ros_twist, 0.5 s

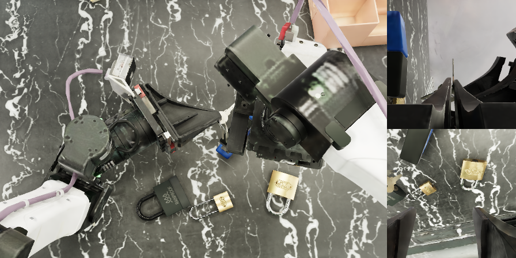R 268 -112 148, 19 -8 -98, -29 -96 2, 66. L 333 -35 127, 47 -88 -5, 4 -3 100, 1. Camera 160 10 750, 24 -3 -97, -10 -100 1

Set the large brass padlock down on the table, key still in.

right_twist: {linear: {x: -0.052, y: -0.058, z: -0.098}, angular: {x: -0.02, y: -0.04, z: -0.13}}
right_gripper: {position: 0.068}
left_twist: {linear: {x: 0.008, y: 0.024, z: 0.003}, angular: {x: -0.03, y: 0.02, z: -0.08}}
left_gripper: {position: 0.000}
